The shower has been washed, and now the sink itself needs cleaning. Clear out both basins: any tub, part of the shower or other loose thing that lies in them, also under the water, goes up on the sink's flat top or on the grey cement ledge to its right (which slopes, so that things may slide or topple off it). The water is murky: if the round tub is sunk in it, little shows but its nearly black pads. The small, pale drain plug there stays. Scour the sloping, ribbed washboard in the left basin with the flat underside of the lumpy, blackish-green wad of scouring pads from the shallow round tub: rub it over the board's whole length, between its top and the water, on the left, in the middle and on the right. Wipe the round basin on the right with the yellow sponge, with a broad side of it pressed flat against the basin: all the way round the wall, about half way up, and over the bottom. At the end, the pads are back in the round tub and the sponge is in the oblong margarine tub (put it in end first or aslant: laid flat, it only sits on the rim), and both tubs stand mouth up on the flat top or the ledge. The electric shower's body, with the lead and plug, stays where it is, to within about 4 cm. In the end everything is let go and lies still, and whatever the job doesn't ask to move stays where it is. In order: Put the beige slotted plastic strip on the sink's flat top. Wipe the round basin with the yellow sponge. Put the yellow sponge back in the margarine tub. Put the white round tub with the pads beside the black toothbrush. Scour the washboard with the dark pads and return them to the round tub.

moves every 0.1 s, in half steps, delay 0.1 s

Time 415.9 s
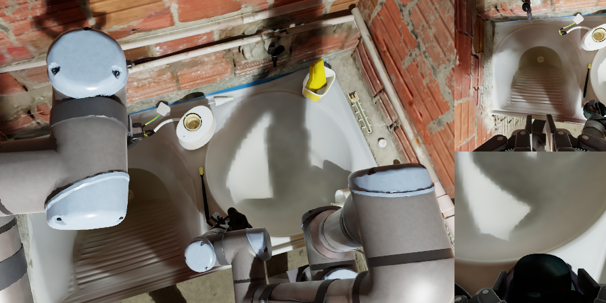C571 R506795288528591530570502429070 L444659304474597501592524531020

R502500501500500500460
R502500501500500500460
R502500501500500500460
R502500501500500500460
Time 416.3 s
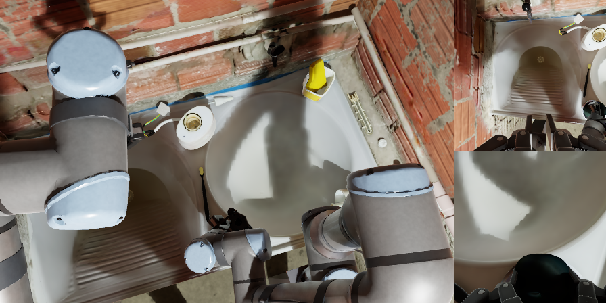C571 R507795288528591530570502429056 L444659304474597501592524531020

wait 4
R496488499
R495476496
R493466496
R491458494
R491454494
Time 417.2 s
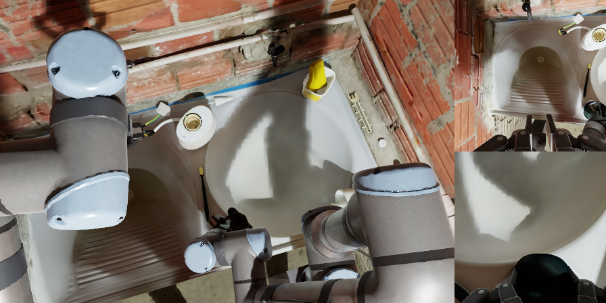C571 R506792288528591530570502429056 L444659304474597501592524531020

R494456492
R495466495
R497478495
R497488497
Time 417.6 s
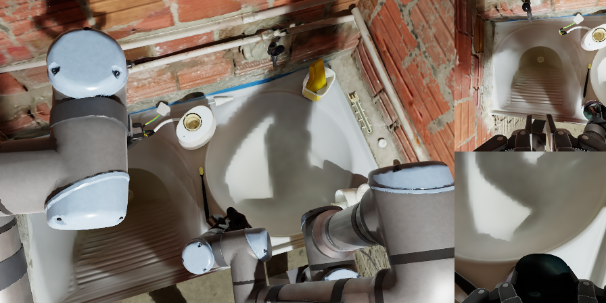C571 R506788287528591530570502429056 L444659304474597501592524531020

R497494497
R497496497
hold
hold
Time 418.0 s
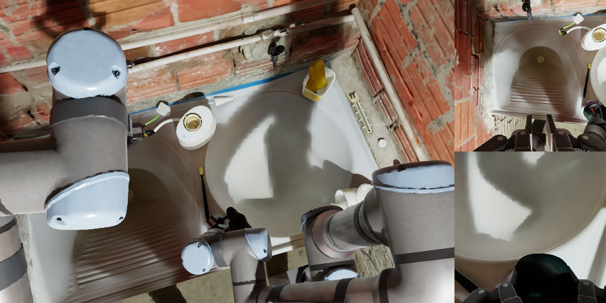C571 R506787287528591530570502429056 L444659304474597501592524531020

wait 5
R486494496496500499490
R446472485490498497490
R392442470480494497490
R343410461472492496490
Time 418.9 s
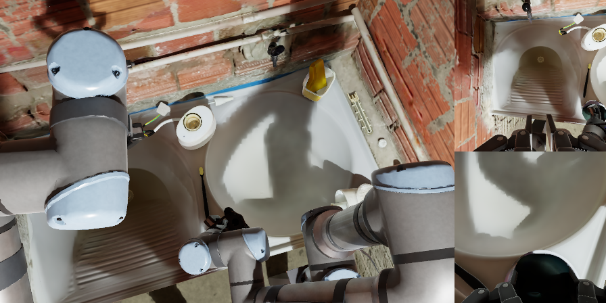C571 R502785286528592528570500429056 L444659304474597501592524531020

R313388457466490497490
R312382461466488497490
R344400470471490498490
R393430481482492499490
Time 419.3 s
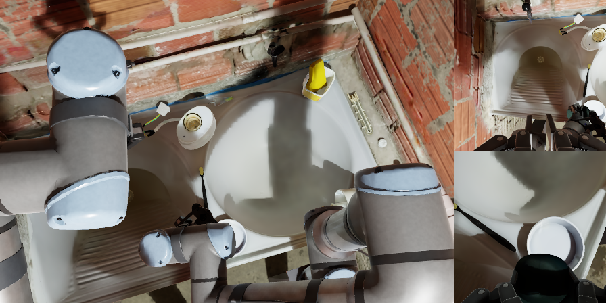C571 R480772281529594516573490433056 L444659304474597501592524531020

R437458489488496499490
R468478495494498500490
R484490498
R494496500
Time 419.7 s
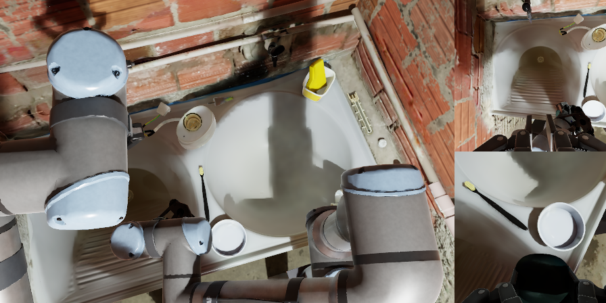C571 R472766279528595512574486435056 L444659304474597501592524531020

hold
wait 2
R492502498
R465504491496498499490
R424510481490496497490
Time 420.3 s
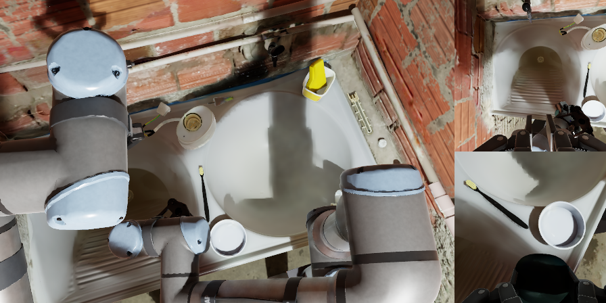C571 R471766279528595512574486435056 L444659304474597501592524531020

R378520469485494496490
R331534458478492496490
R292554449472490495490
R264580444468490495490
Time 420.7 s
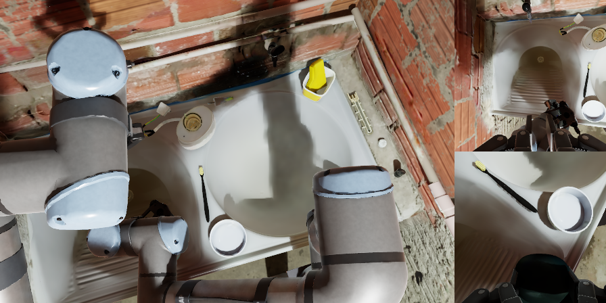C571 R455769275529595506576480438056 L444659304474597501592524531020

R313570457476492498490
R304590457474492497490
R301612456471490498490
R289636453469490498490
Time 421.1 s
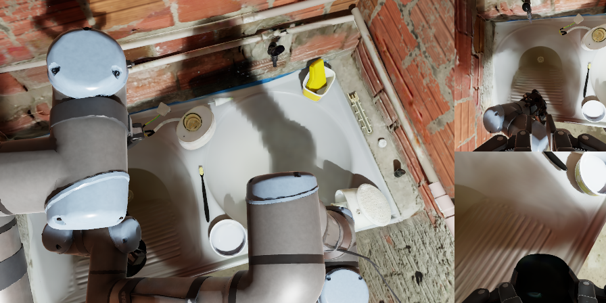C571 R430778269531595496578472444056 L444659304474597501592524531020

R334614463475492499490
R342626465475492499490
R358632467475492499490
R367636470475492499490
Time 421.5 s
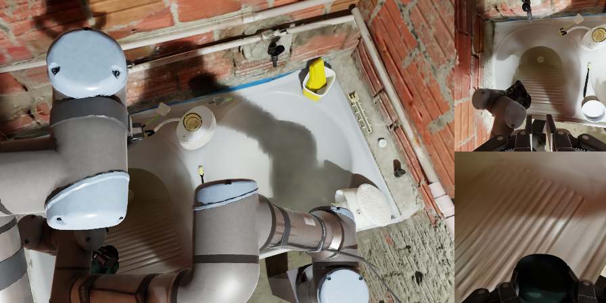C571 R409793265532594486580466450056 L444659304474597501592524531020

R385628473477494500490
R415602479483496502490
R446570485489496501490
R469542492494498500490
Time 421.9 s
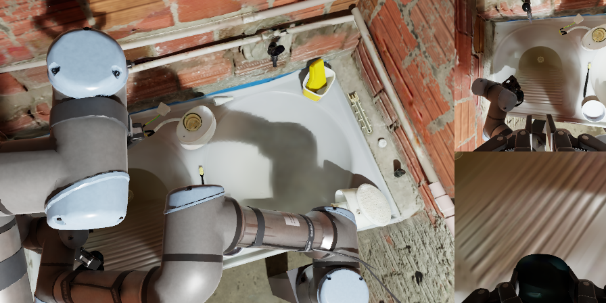C571 R396806262532592479581462455056 L444659304474597501592524531020

R485522496
R492510498
R498504499
R500502500
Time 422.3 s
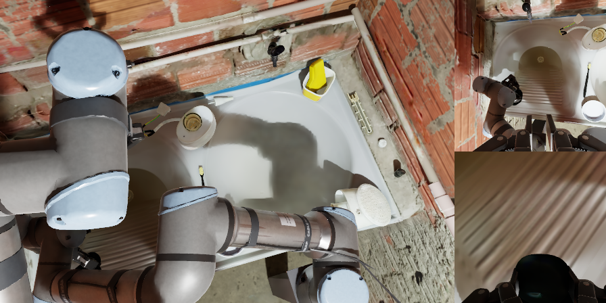C571 R394810261532592478581461456056 L444659304474597501592524531020

R501502498
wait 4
R503508490
R505516483
R509522475
R508522477
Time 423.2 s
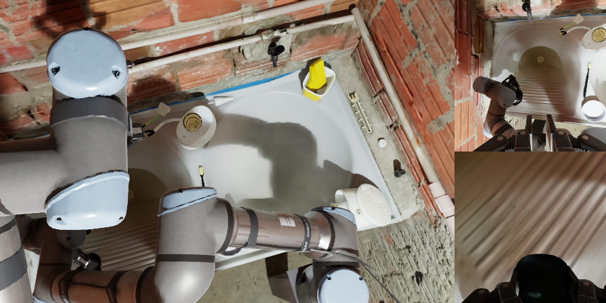C571 R394811260532592478581461456056 L444659304474597501592524531020

R507524483
R505524491
R500526506
R497526518
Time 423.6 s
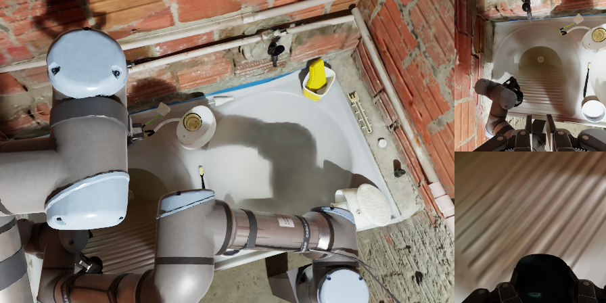C571 R394814258532592478581461456056 L444659304474597501592524531020

R494528529
R492528537
R491530539
R493532542
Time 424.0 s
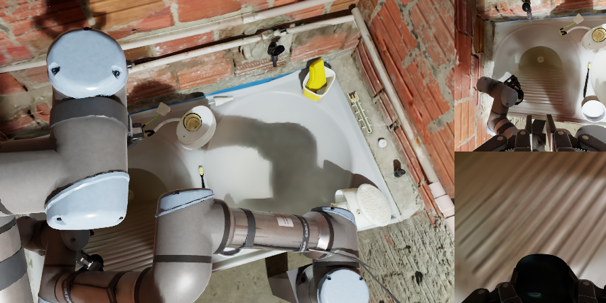C571 R394817261532592477581461456056 L444659304474597501592524531020

R494528538
R494528538
R494528538
R495530540
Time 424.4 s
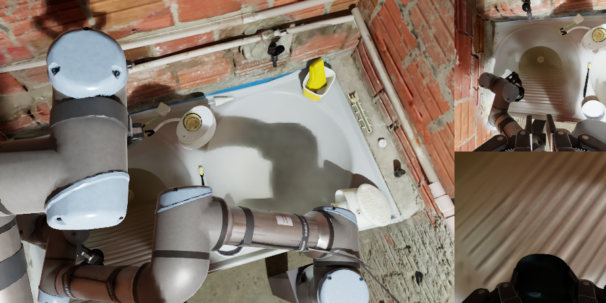C571 R392820265532592477581461456056 L444659304474597501592524531020

R495530542
R495532542
R495532542
R493532542
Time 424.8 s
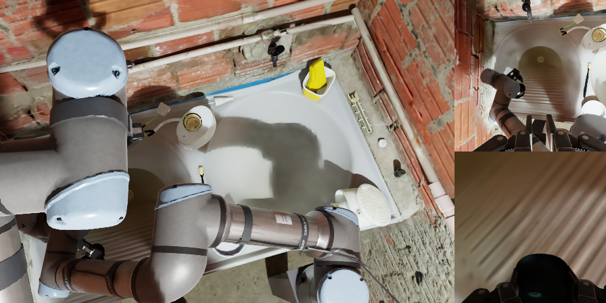C571 R391823270532592477581461456056 L444659304474597501592524531020

R494528536
R494528536
R494528536
R496528538
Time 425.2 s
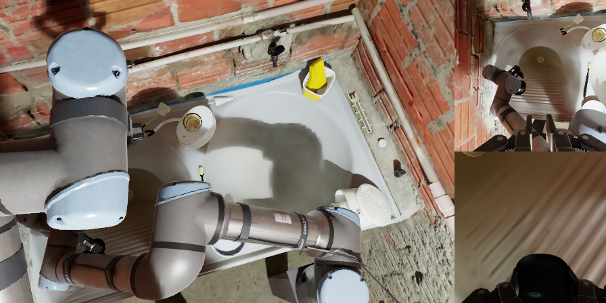C571 R390826274532592477581461456056 L444659304474597501592524531020

R495530540
R495530542
R495532542
R495532542
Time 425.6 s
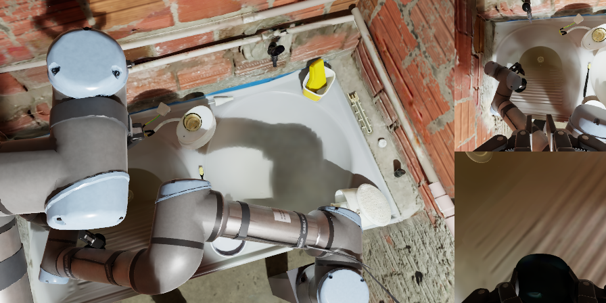C571 R389829279532592477581461456056 L444659304474597501592524531020

R496528536
R496528536
R494528536
R494528538
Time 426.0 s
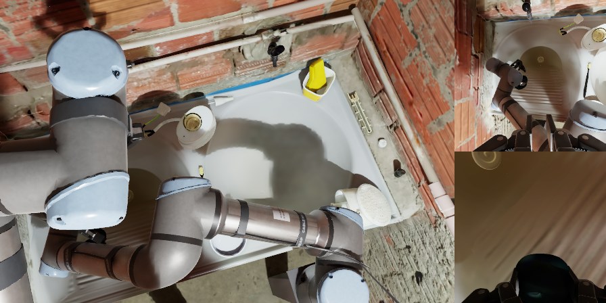C571 R388832283532592477581461456056 L444659304474597501592524531020

R493530540
R495530540
R495532542
R495532542
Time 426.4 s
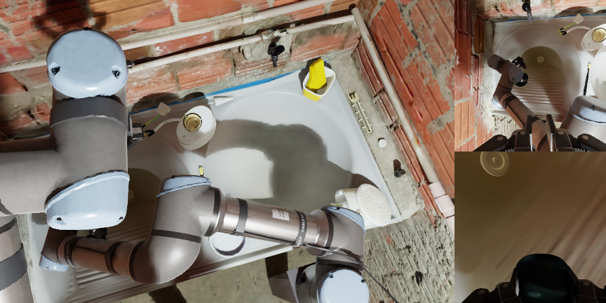C571 R387835288532592477581461456056 L444659304474597501592524531020

R496528536
R496528536
R496528536
R496528538
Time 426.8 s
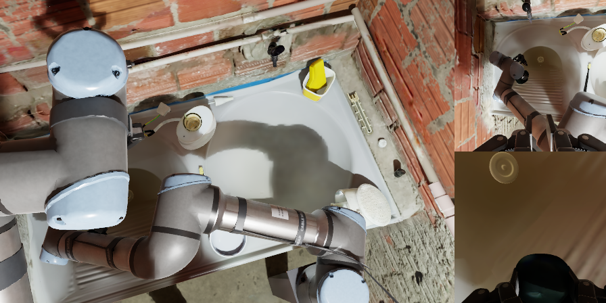C571 R386838292532592478581461456056 L444659304474597501592524531020

R495530540
R495530540
R495532542
R495532542
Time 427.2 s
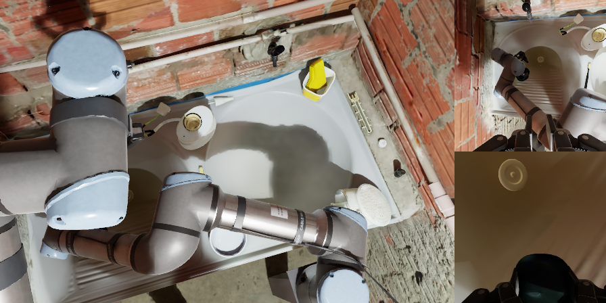C571 R385841297532592478581461456056 L444659304474597501592524531020

R495528534
R505514518
R514502502
R524492488
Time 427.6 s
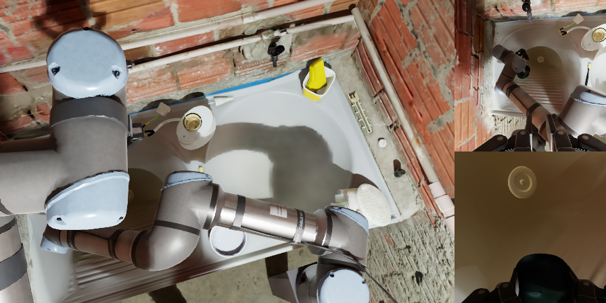C571 R384844300532592478581462456056 L444659304474597501592524531020

R531486479
R535480472
R534478468
R534476466499502498490
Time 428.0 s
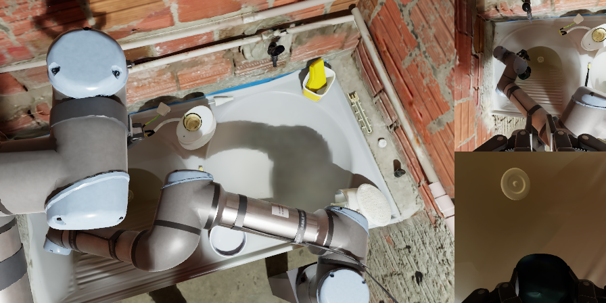C571 R387842299532592478581462456056 L444659304474597501592524531020

R534476466
R526480472
R526480472501502498490
R527480470501504498490
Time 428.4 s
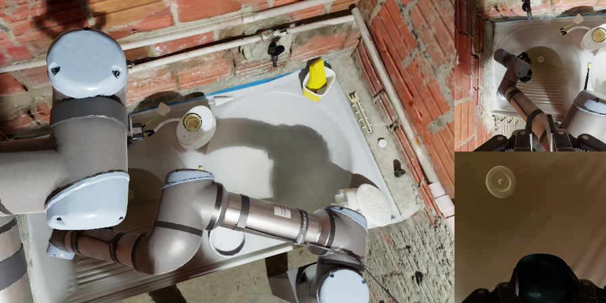C571 R391840295532592477581461455056 L444659304474597501592524531020

R529478469
R532476467501506496490
R532476465499506496490
R532476465499506496490
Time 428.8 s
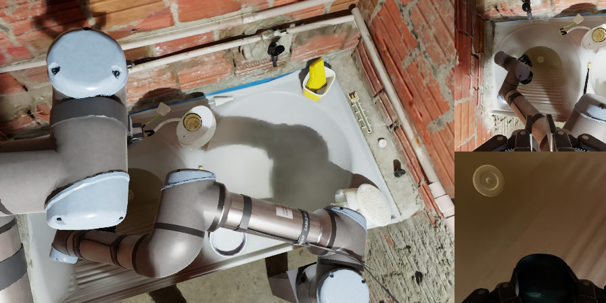C571 R395837292532592477579461454056 L444659304474597501592524531020

R532474465499506496490
R532474465501504496490
R526480472
R526480472501504496490
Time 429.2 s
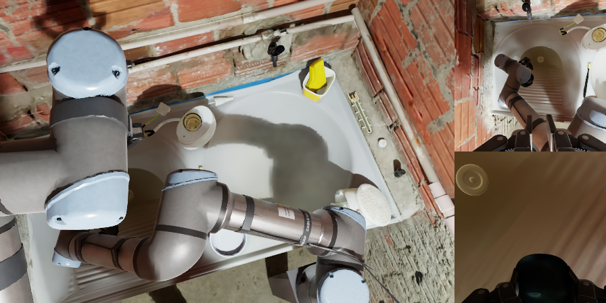C571 R398834289533592477578460452056 L444659304474597501592524531020

R527480470
R529478469499504496490
R532476467499506496490
R532476465499506496490
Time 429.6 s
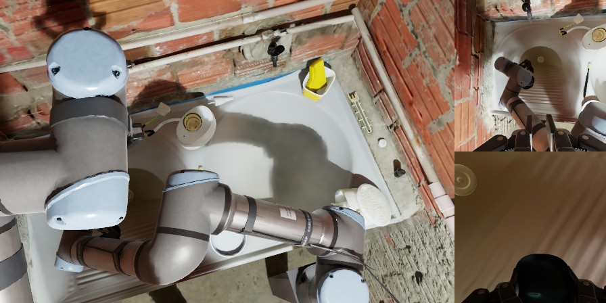C571 R401832286534591477576459450056 L444659304474597501592524531020

R534476466501506496490
R534474466501506496490
R534474466501506496490
R526480472
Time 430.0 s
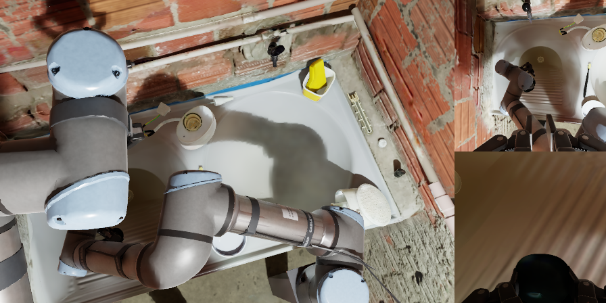C571 R405829282534591476574458448056 L444659304474597501592524531020

R526480472
R526480472499504496490
R529478469
R532476467499504496490
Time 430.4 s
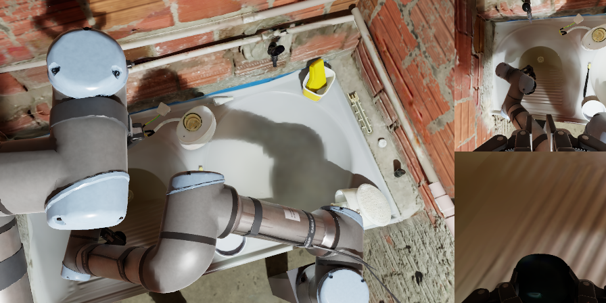C571 R408827279535591476573457447056 L444659304474597501592524531020

R532474465501506496490
R532474465501506496490
R532474465501506496490
R532474465501506496490
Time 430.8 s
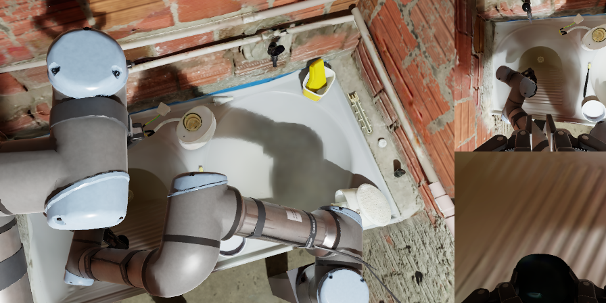C571 R412824276536590476571457445056 L444659304474597501592524531020

R526480472
R526480472
R528478472499504496490
R531476471
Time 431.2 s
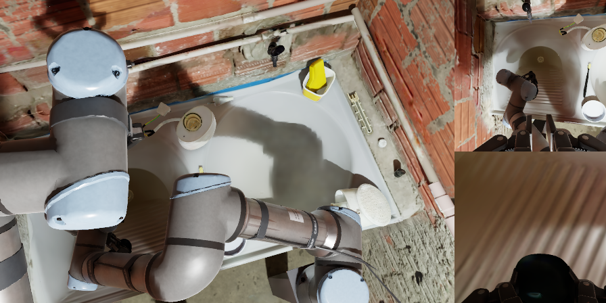C571 R415822273536590475570456443056 L444659304474597501592524531020

R532476467499504496490
R534474468501506496490
R532474467501506496490
R532474465501506496490
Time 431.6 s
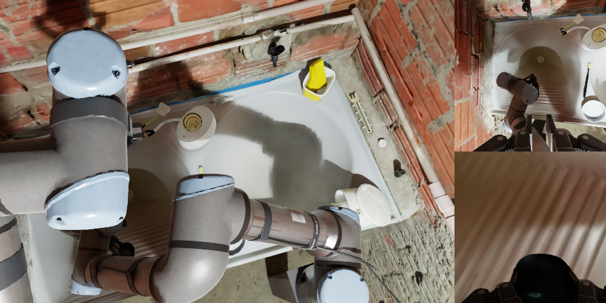C571 R419818269537589475568455442056 L444659304474597501592524531020

R532474465501506496490
R526478472
R515492490
R507504506
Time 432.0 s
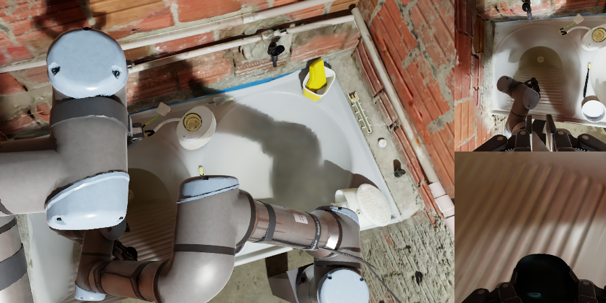C571 R422816266538589475566455440056 L444659304474597501592524531020

R499514518
R494520529
R490526537
R489528541
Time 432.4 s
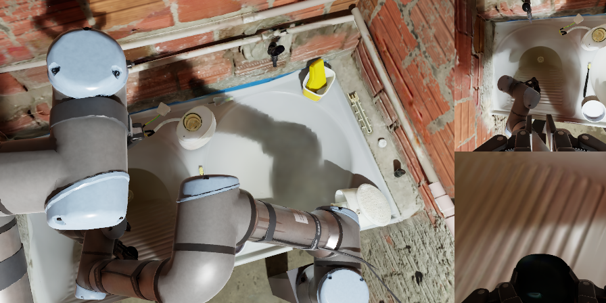C571 R422817268538589474566455440056 L444659304474597501592524531020

R489530541
R490526537
R490526537
R490528537
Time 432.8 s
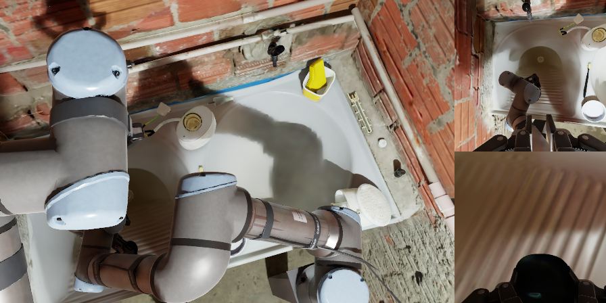C571 R420820272538589474565455440056 L444659304474597501592524531020

R489528539
R489530541
R489530541
R489530541
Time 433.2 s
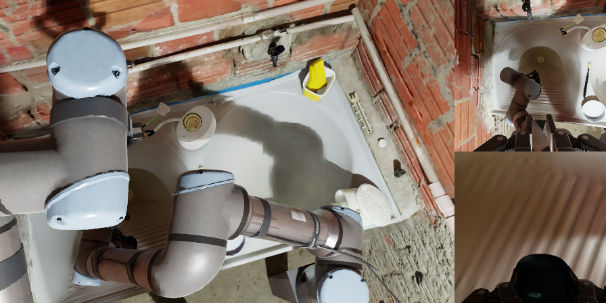C571 R418823277538589474566455440056 L444659304474597501592524531020

R489530541
R490526537
R490528537
R490528537
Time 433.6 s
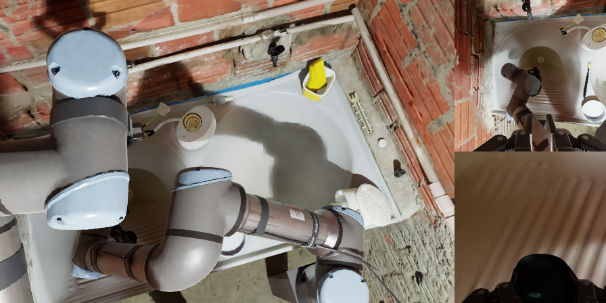C571 R417826281538589474565455440056 L444659304474597501592524531020

R489528539500498500490
R489530539
R489530541
R489530541
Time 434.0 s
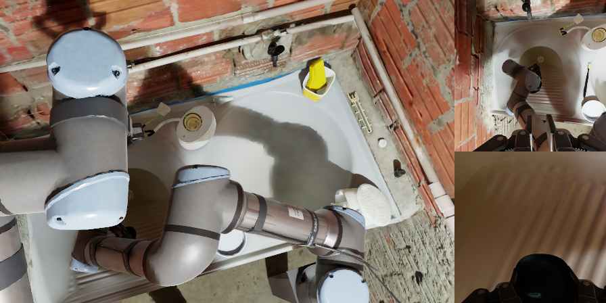C571 R415829285538589474566455440056 L444659304474597501592524531020

R489530541
R492528537
R493526533
R493524531
